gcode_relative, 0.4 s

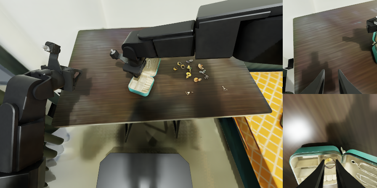R 576 49 45, 9 -3 -100, 92 -37 10, 19. L 518 266 126, 79 -21 -57, -26 -97 0, 24. Base. Camera 218 26 486, 50 0 -86, 1 -100 0

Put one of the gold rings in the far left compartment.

T1 G91 G1 X5.0 Y-1.8 Z-0.6 A0.0 B-0.2 C-0.7 S8.2
T2 G91 G1 X0.0 Y0.0 Z0.0 A0.0 B0.0 C0.0 S24.3
